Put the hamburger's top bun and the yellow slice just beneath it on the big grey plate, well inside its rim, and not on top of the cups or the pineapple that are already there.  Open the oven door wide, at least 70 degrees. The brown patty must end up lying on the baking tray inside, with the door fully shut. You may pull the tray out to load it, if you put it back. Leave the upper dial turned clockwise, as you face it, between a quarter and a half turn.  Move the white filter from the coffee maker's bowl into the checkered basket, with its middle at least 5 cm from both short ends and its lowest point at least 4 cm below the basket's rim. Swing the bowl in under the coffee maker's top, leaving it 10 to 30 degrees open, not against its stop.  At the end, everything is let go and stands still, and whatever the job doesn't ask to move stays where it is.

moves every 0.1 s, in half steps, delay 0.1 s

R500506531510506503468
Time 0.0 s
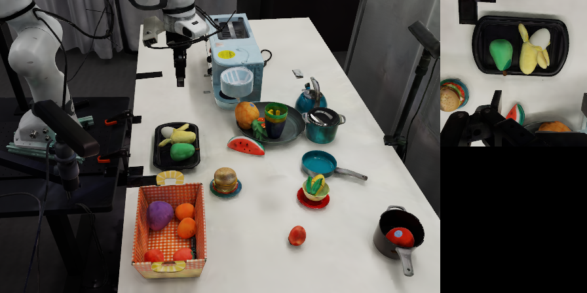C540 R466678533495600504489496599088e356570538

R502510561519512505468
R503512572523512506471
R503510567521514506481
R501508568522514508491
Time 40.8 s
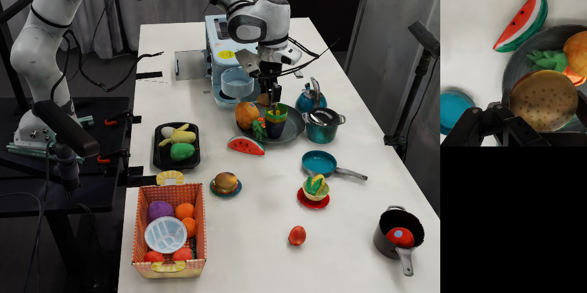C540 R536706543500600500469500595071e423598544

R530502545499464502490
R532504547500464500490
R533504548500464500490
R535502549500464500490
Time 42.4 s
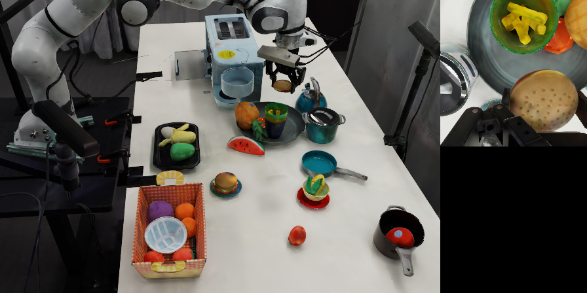C540 R552710571500600500417500556071e435619551

R506496502
R503496500
R501496496
R501496496
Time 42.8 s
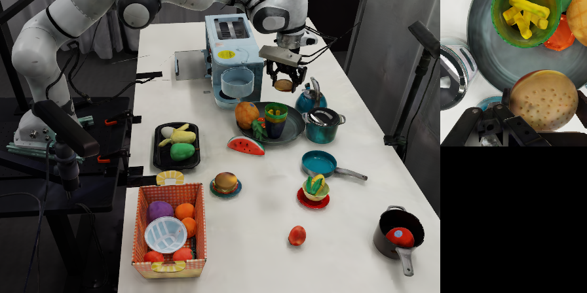C540 R552710572499600500416499554071e436621551

R502496494
R503496497
hold
hold
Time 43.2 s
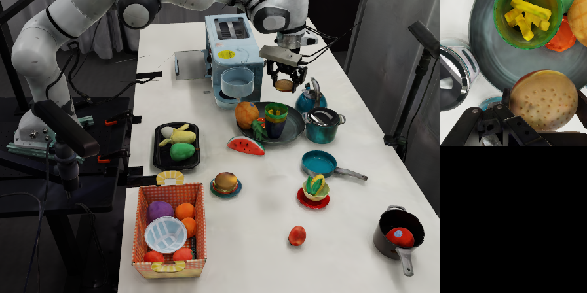C540 R553709571500600500416500554071e436621551

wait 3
R500530497
R499560494
R502578491
R504546493
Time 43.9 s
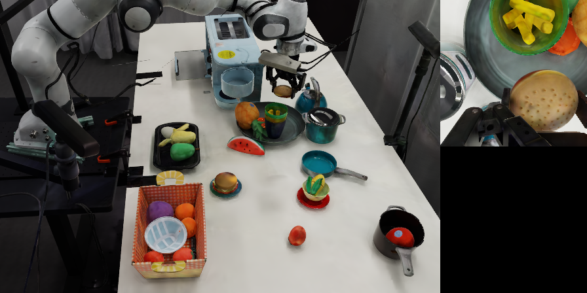C540 R552718570499600500416499554071e437624551

R501536498
R500550500
R500574500
R503552500
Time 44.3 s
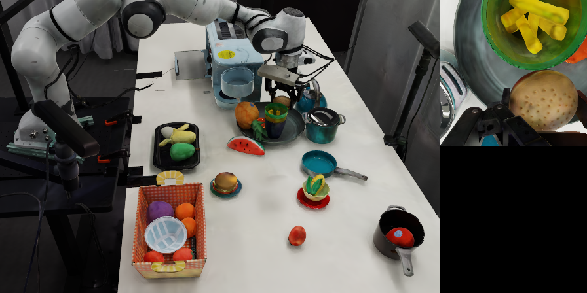C540 R552729570499600500416499554071e438628551

R504530498
R503524500
R500538500
R503532500
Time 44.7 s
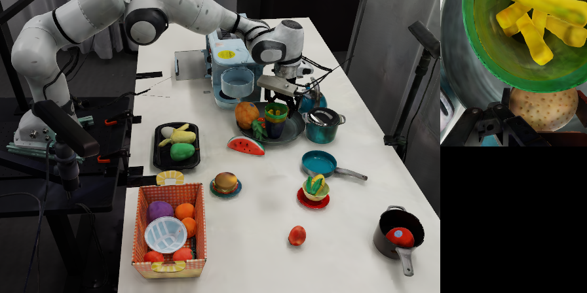C540 R552737570499600500416499554071e440633551

R503512500
R503508500
R501514498
R501518498
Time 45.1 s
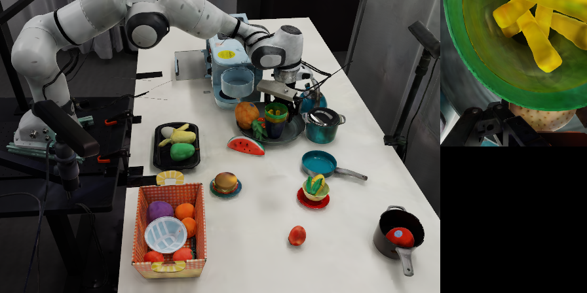C540 R552741570499600500416499554071e440636551

R503514500
R503512500
R501514498
R501510498
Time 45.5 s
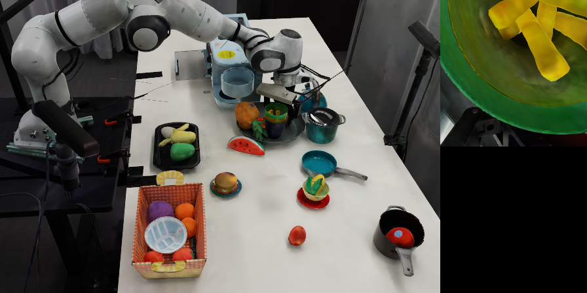C540 R552744570499600500416499554071e441638551

R503502500498500499514
R503498500498500499512
R501498498498500499512
R500500497500500500506
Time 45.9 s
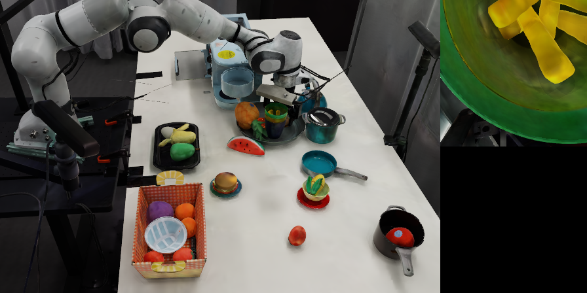C540 R553745570500600500416500554080e441639551

hold
hold
hold
hold
hold
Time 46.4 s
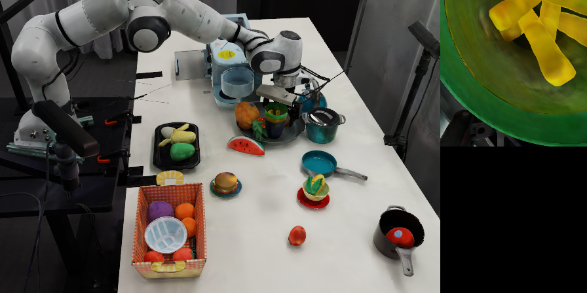C540 R553745570500600500416500555082e441638551

hold
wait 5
R500454500
R500408500
R493378499499494502460
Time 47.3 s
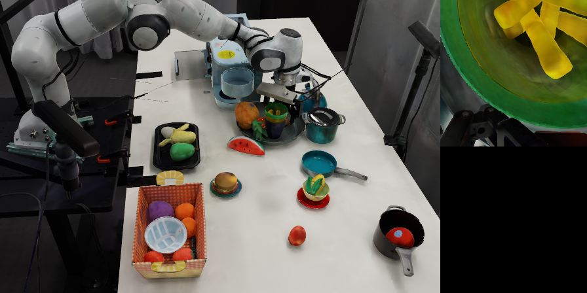C540 R553739570501600500416500554082e440635551

R486390499499488502460
R479412494499478502460
R472414490499468502460
R466420488502466501460
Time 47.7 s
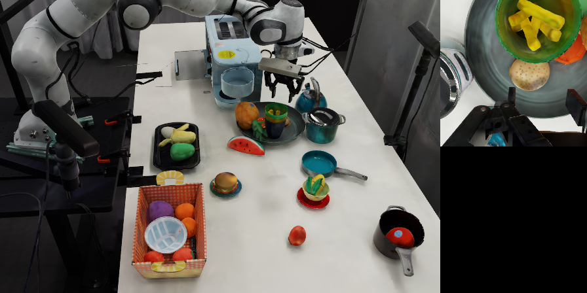C540 R551716569500600499410500543055e435620550

R460432488502464501460
R450458488500466500461
R448470491500472500470
R457482493500478500480
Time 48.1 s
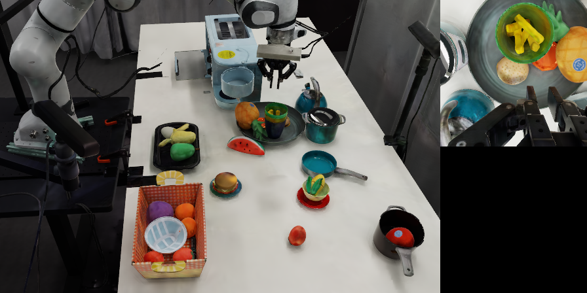C540 R542703567500600500402500519015e428606547

R464490494500484500490
R470498496498486499500
R471500497498488499500
R477498497500492500500
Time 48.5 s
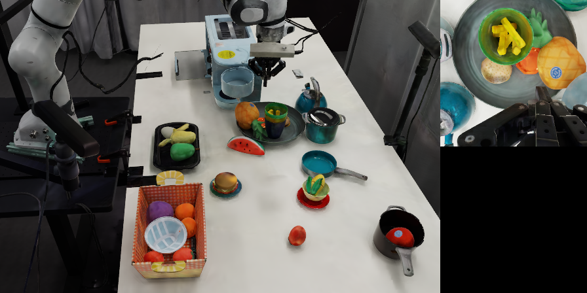C540 R534701566500600500400500506000e422598545

R483498496500494500500
R487500497500494500500
R486498501500494500500
R487498500500494500500
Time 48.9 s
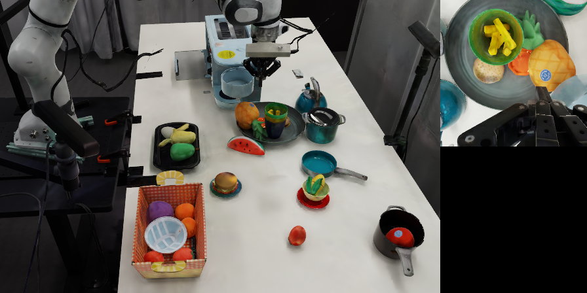C540 R530701565499600500400499502000e419594545

R487498497501494498500
R490498500
R494498501
hold
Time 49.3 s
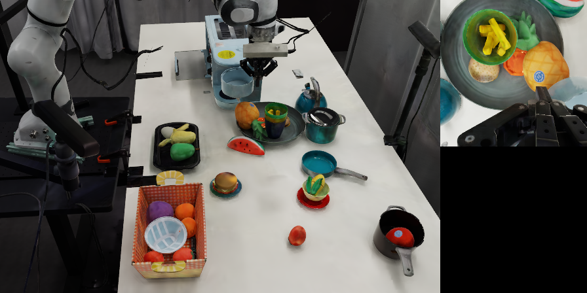C540 R528700565500600500400500499000e417592544

hold
hold
hold
R472500503
R442500505
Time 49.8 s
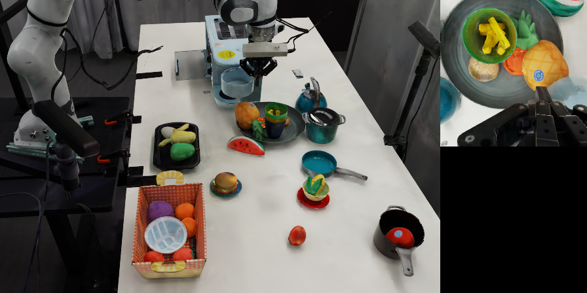C540 R527700565500600500400500499000e416592544

R452498502
R453498503
R446502500
R454502499
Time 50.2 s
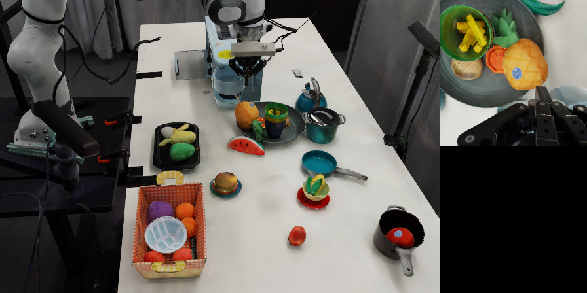C540 R517700565499600500400499498000e410586544

R454496509
R449500518
R457502514
R460496521
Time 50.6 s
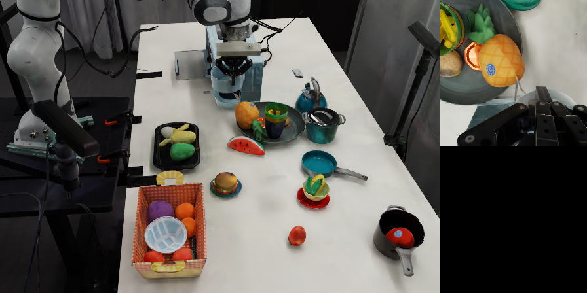C540 R506700567500600500400500498000e402581544

R455500530
R461502525
R466498532
R469500534
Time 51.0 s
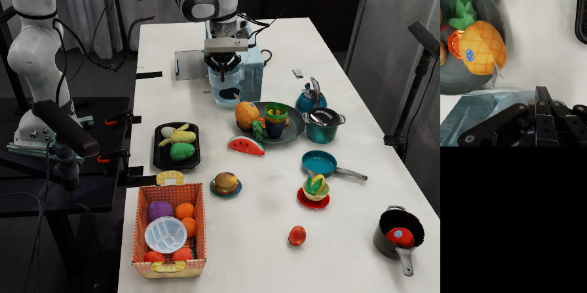C540 R498700573500600500400500498000e396578546

R469502534
R479496532
R487498526
R486502527
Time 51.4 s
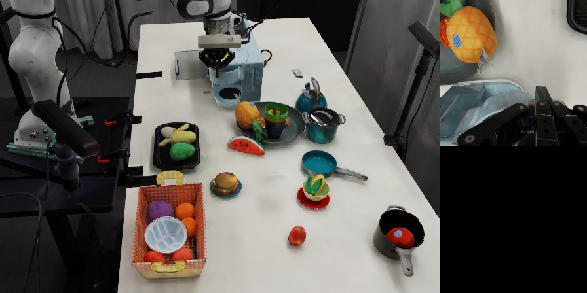C540 R493700579500600500400500498000e393577547

R488500524
R495498516
R493498518
R495498516
